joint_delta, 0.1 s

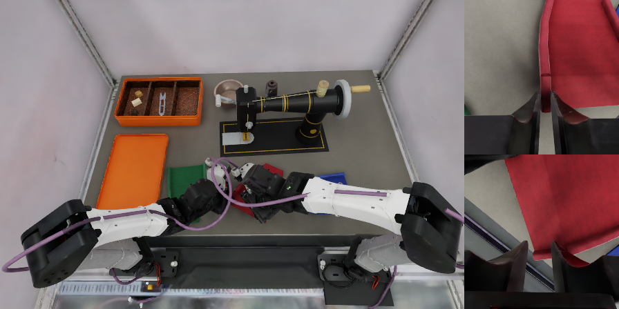R joints 61 85 52 -33 3 18, 145 -39 64, 22 33 -92, 68 -72 -10, 28. L joints -54 73 20 18 -10 -26, 199 55 47, 60 -55 -57, -49 -83 28, 11. Camera -100 10 858, 49 4 -87, 2 -100 -4

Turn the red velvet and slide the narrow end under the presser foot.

R510477469441598809499 L513505491461455518489
